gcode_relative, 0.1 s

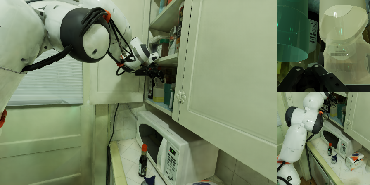R 824 117 519, 71 -18 -68, 23 97 -1, 62. Camera 134 -337 525, 71 69 -12, 70 -71 7

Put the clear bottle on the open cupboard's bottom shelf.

G91 G1 X0.0 Y0.0 Z-0.9 A0.0 B0.2 C0.0 S88.0
